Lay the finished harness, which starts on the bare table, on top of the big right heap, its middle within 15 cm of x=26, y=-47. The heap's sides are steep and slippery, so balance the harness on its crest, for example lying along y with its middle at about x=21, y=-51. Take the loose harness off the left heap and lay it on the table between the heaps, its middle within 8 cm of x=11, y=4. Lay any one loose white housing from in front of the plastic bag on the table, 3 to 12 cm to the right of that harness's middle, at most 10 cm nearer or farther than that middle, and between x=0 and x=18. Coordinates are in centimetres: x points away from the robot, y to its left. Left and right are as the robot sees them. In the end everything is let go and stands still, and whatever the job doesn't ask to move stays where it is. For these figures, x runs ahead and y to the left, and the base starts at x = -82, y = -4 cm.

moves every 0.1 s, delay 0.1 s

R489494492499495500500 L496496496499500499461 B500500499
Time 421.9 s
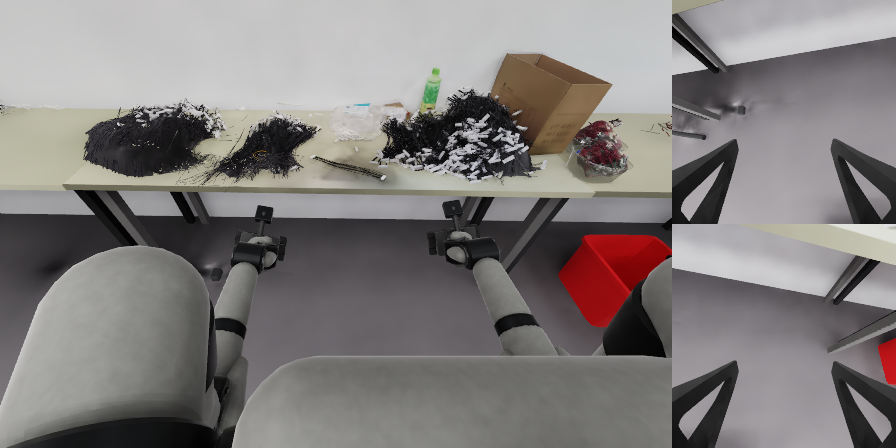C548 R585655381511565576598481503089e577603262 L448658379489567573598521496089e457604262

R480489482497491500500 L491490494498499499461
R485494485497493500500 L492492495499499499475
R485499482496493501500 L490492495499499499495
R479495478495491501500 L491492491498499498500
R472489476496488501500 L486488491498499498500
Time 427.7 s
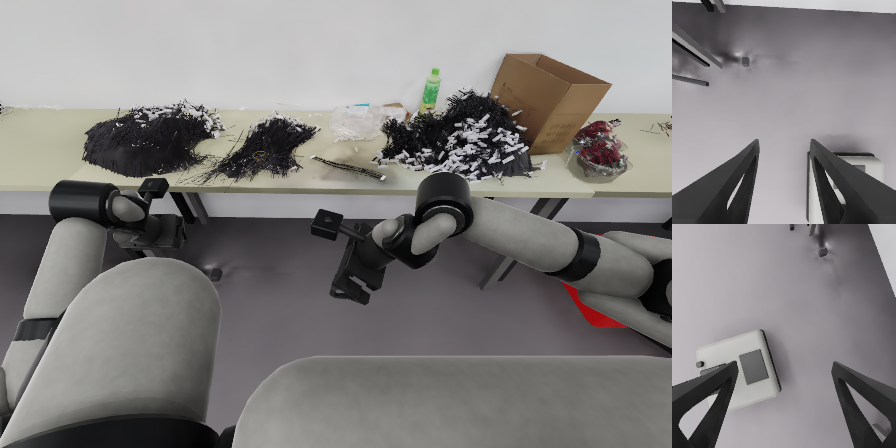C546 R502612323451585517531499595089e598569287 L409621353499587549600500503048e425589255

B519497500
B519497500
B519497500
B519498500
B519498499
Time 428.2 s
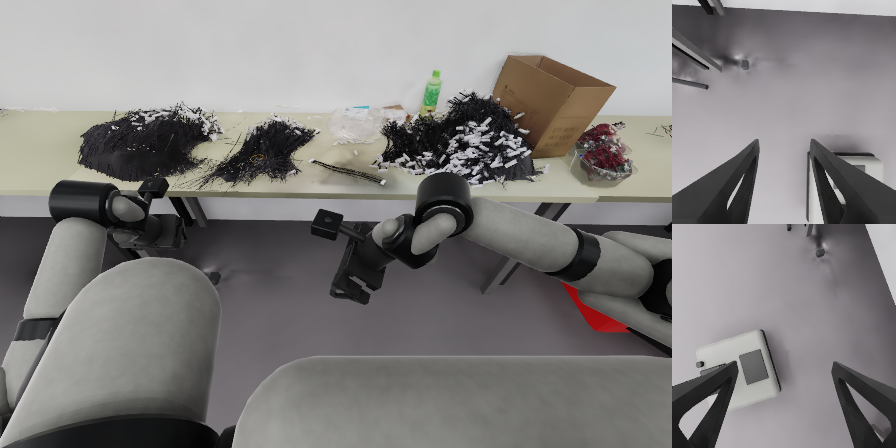C546 R500611322451585517532499595089e596568285 L407620352499587549600500502048e423588254

B519498499
B519497499
B519497499
B519497500
B519497500
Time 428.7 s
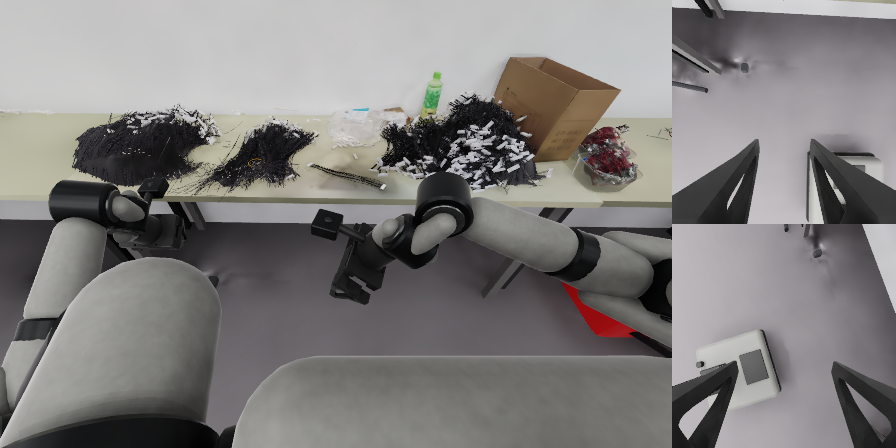C546 R502611323451585516530499595089e598569287 L408621352498587549600500503048e426589254

B519498499
B519498499
B519498499
B519497499
B519497499
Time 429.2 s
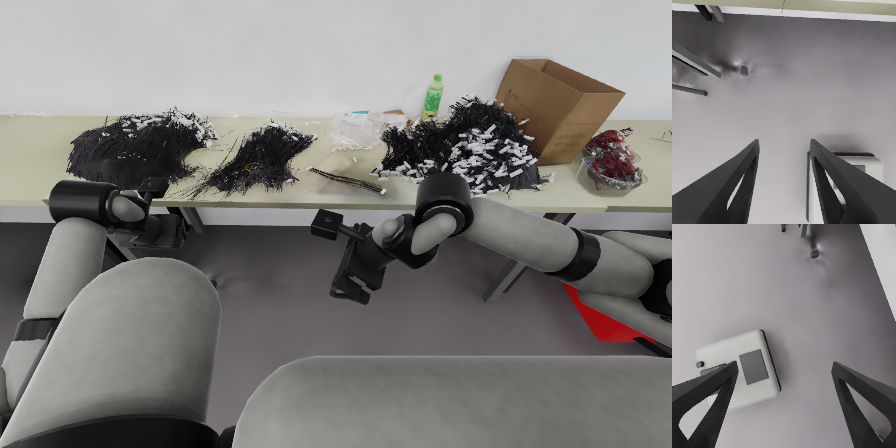C546 R500610326451585517532499595089e595567289 L407620357499587549600500501048e422588259

B519497500
B519497500
B519497499
B519497499
B519498499
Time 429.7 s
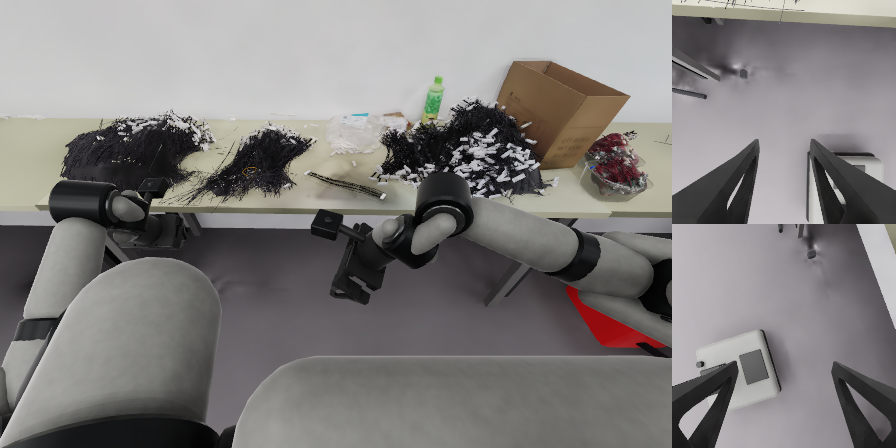C546 R502610325451585517531499595089e598568288 L409620355499587549600500502048e425588257

B519498500
B519498500
B519497499
B519497499
B519497499
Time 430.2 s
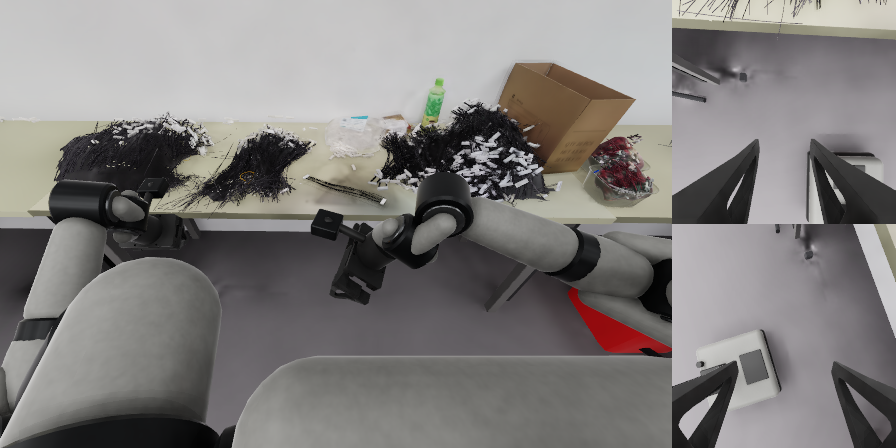C546 R496608323451585516530499595089e593565289 L402618352498587549600500504048e420586254

B519497499
B519497499
B519497499
B519498499
B519498500
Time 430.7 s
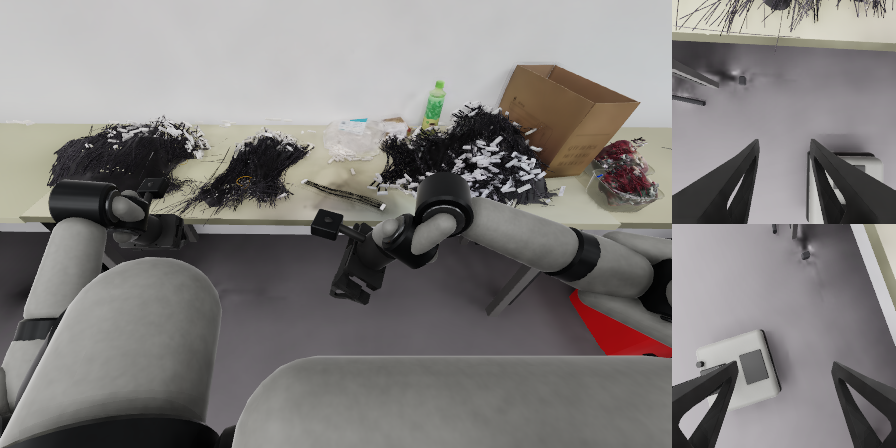C546 R503610324451585516531499595089e600567288 L410620353498587549600500503048e427588256

B519498500
B519497499
B519497499
B519497499
B519497499
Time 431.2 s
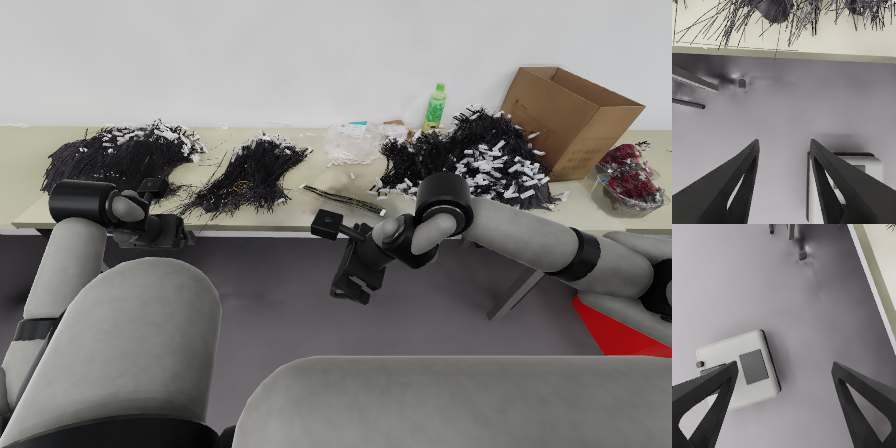C546 R499608323451585516531499595089e595565287 L405618352498587549600500503048e422586254

B519498499
B519498500
B519498499
B519497499
B519497500
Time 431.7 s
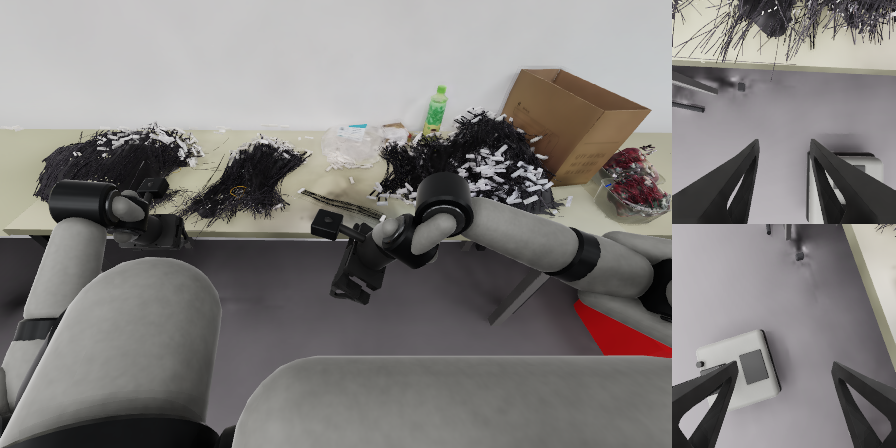C546 R501609325451585517531499595089e598566288 L408619355499587549600500503048e425587257

B519497500
B519497499
B519497499
B519497499
B519498499
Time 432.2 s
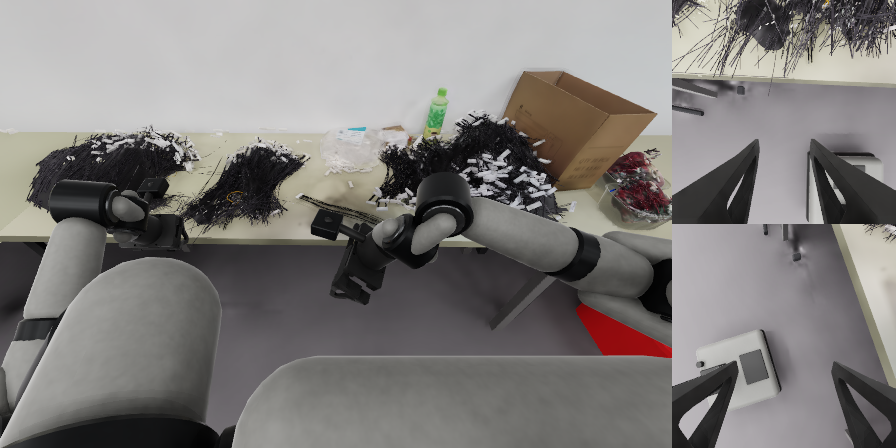C546 R502613320451585516530499596089e598571286 L408623349498587549600500504048e426591251

B519498499
B519498499
B519497499
B519497500
B519497500
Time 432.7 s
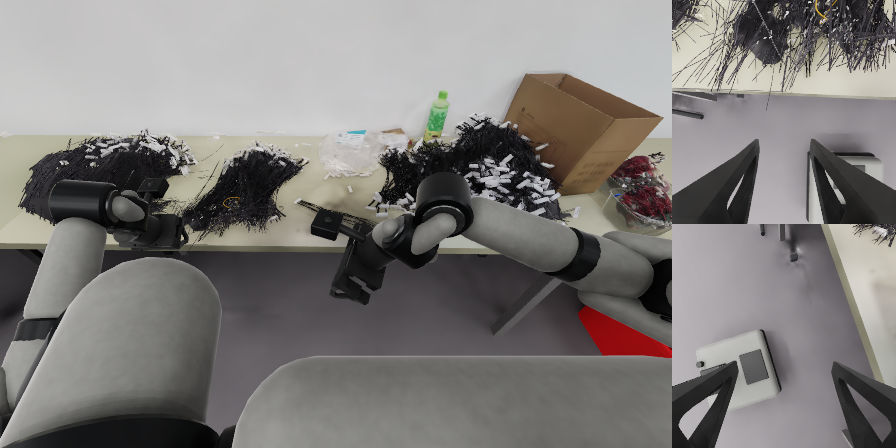C546 R502609325451585517531499595089e598566288 L409618355499587549600500502048e425587257

B519497499
B519497499
B519498499
B519498499
B519498499
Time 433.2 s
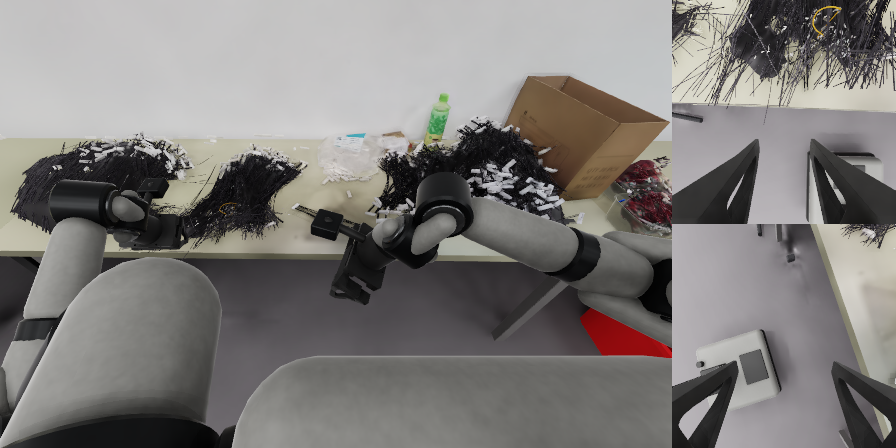C546 R500611323451585517532499595089e596568286 L407621353499587549600500502048e423589255

B519497499
B519497500
B519497500
B519497499
B519497499
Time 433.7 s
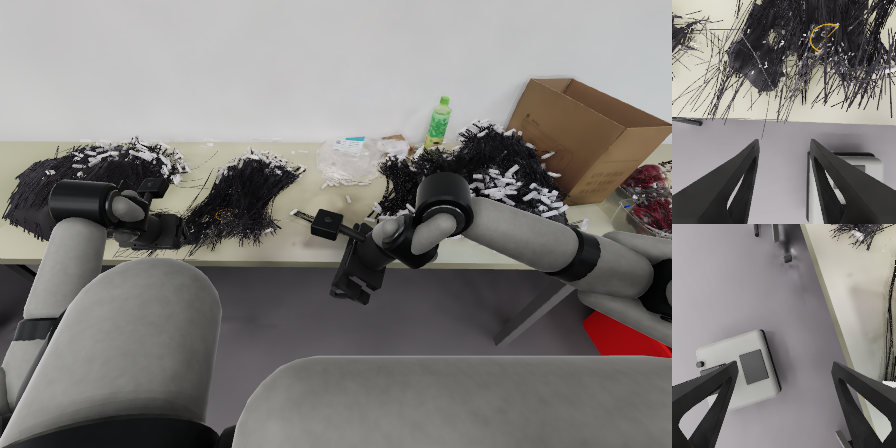C546 R504611323451585517531499595089e600569287 L411621353499587549600500503048e427589255

B519498499
B519498499
B519498499
B519497500
B519497500
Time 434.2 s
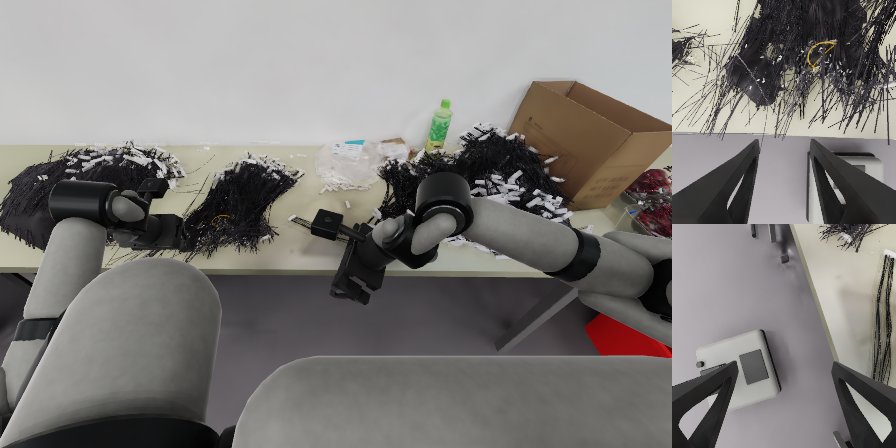C546 R504610323451585516530499595089e600567288 L410620352498587549600500504048e428588255

B519497499
B519497499
B519498499
B519498499
B519498499
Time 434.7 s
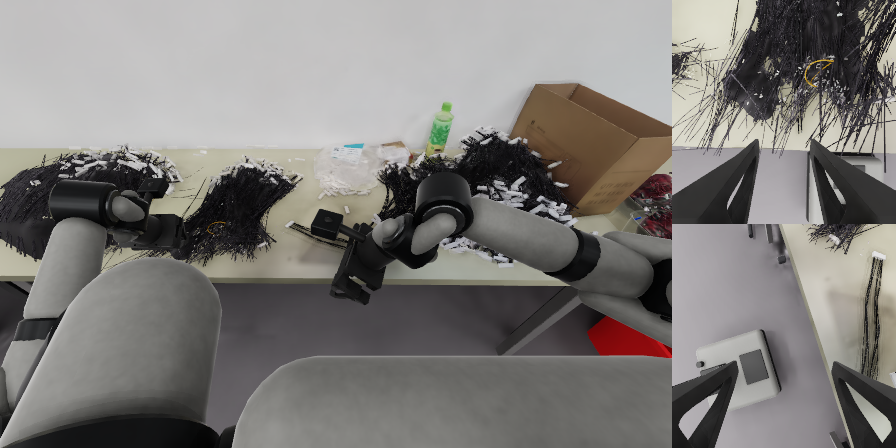C546 R501613327451585517531499595089e598570291 L408623357499587549600500503048e425591259

B519497500
B519497500
B519497499
B519497499
B519497499
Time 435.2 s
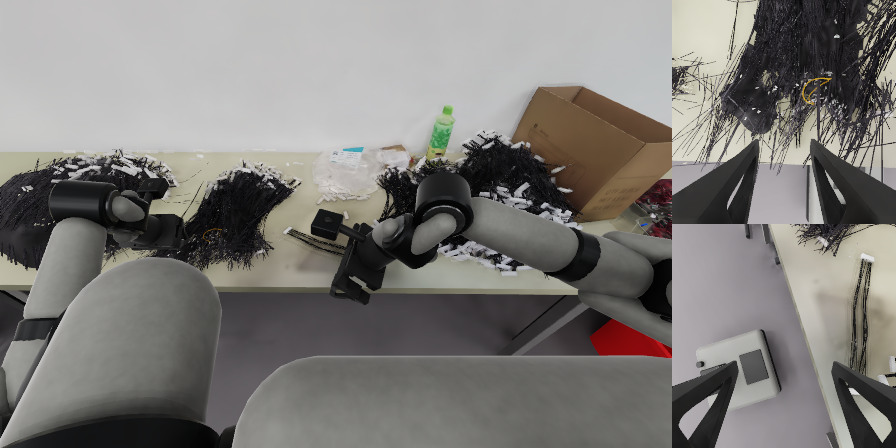C547 R503608318451585517531499595089e600565282 L410618349499587549600500502048e427586251

B519497499
B519498500
B519498499
B519498499
B519497499
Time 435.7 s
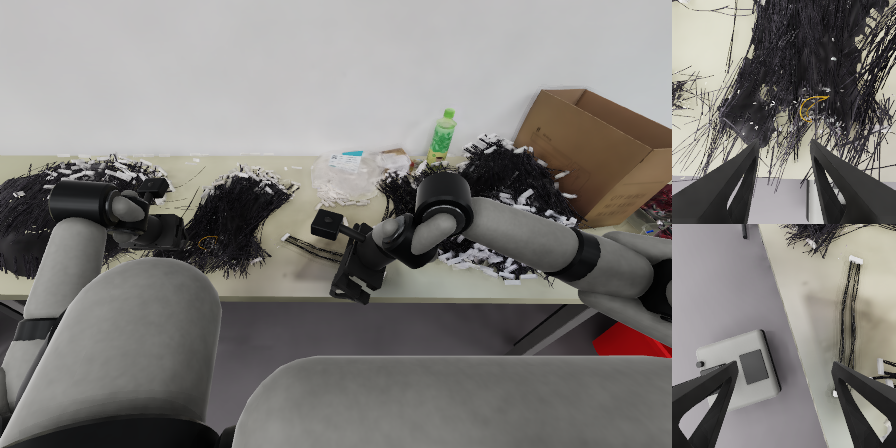C545 R499609323451585517532499595089e595567286 L406619353499587549600500502048e422587255

B519497499
B519497500
B519497500
B519497499
B519498499
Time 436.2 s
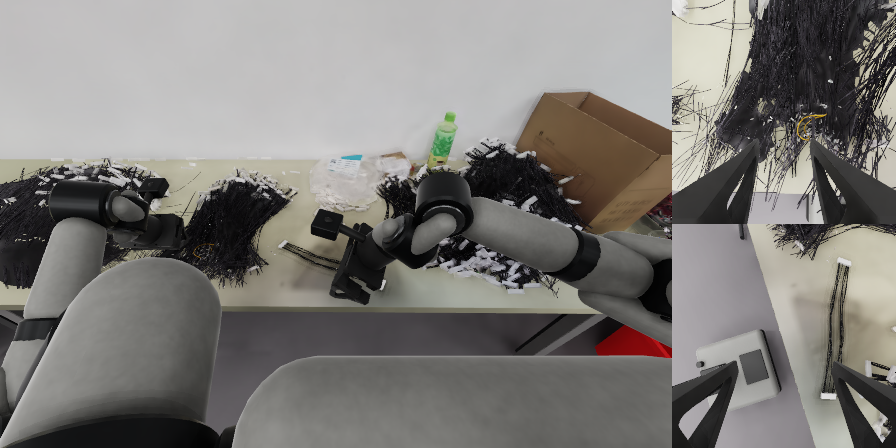C546 R498607325451585517531499595089e594564289 L405617354499587549600500503048e421585257

B519498499
B519498500
B519497500
B519497499
B519497499
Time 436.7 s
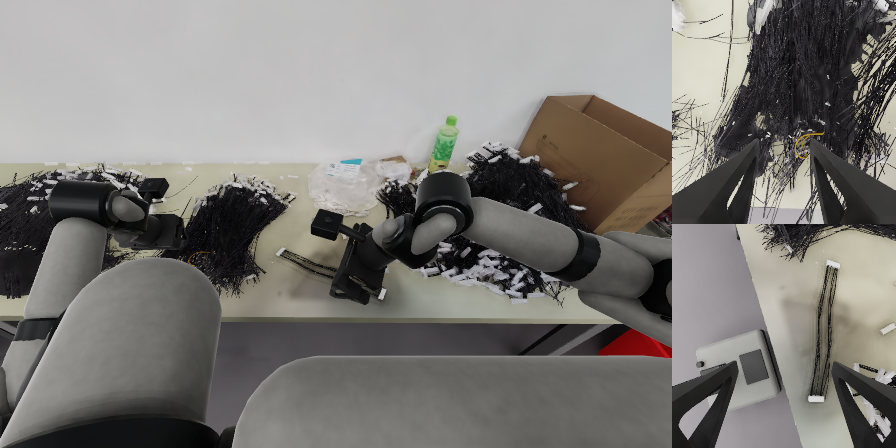C546 R500614324451585517531499595089e596571288 L407623355499587549600500502048e423592257

B520497499
B520498499
B519498499
B519498499
B519497500
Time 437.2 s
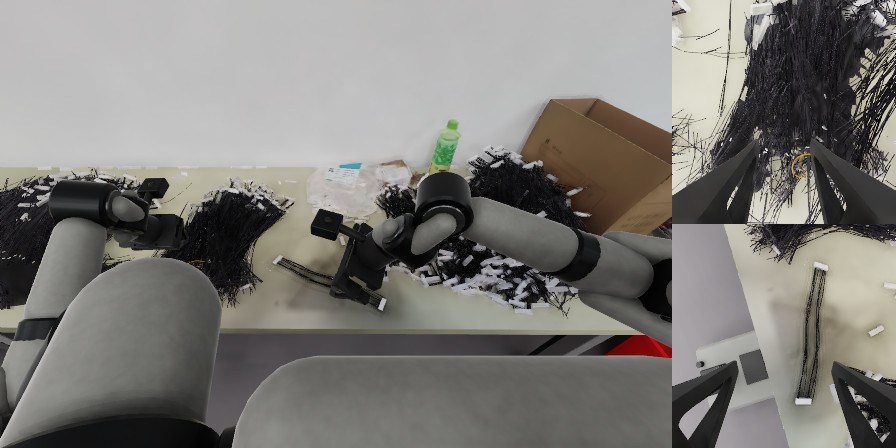C546 R506608324451585516531499595089e602565288 L412618353498587549600500503048e430586256

B519497500
B519497499
B519497499
B519497499
B519497499
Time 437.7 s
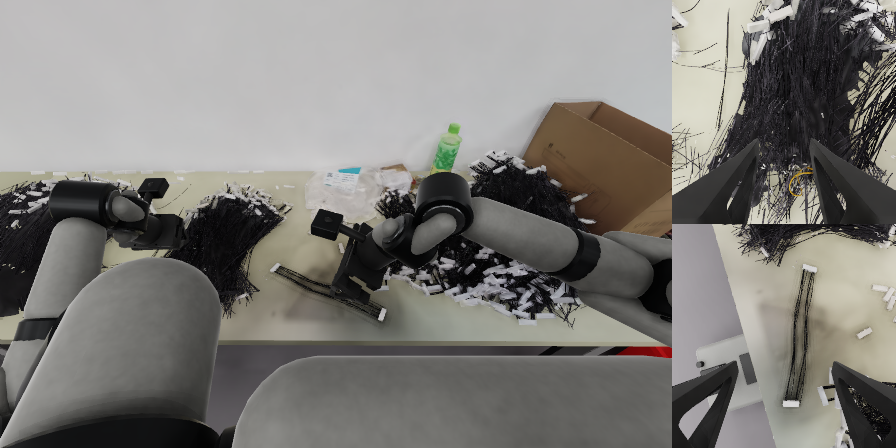C546 R502609325451585517531499595089e598567289 L409619355499587549600500503048e425587257

B519498500
B519498500
B519498499
B519497499
B514498500
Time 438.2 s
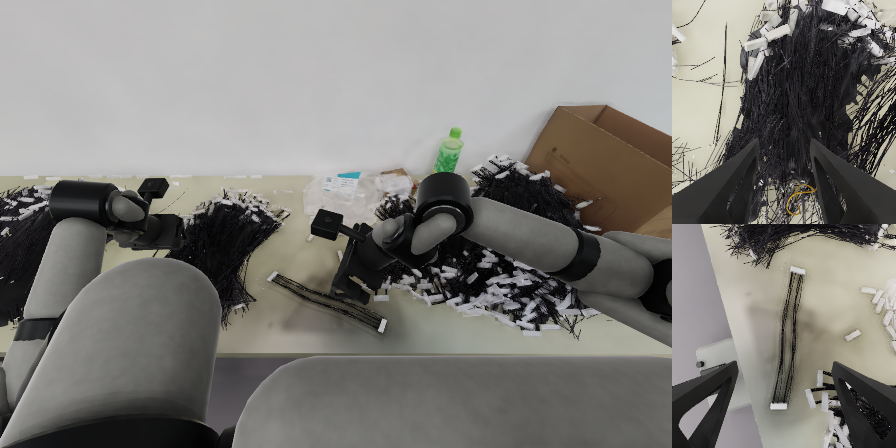C546 R501610322451585516531499595089e597567286 L407619352498587549600500503048e425587254

B509498500
B505499500
hold
hold
hold
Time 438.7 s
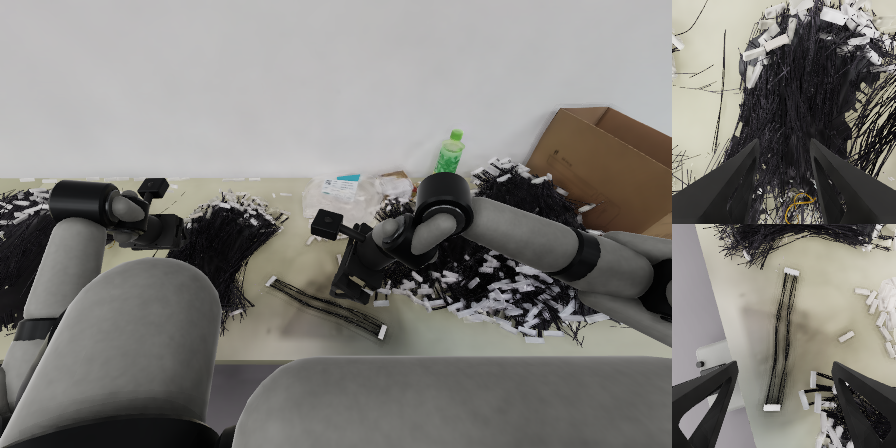C546 R503611323451585517531499595089e598569286 L409621353499587549600500502048e426589255

hold
R496513500500500499473
R492526501499500498473
R489531500499500498487
R487527499
R488523499
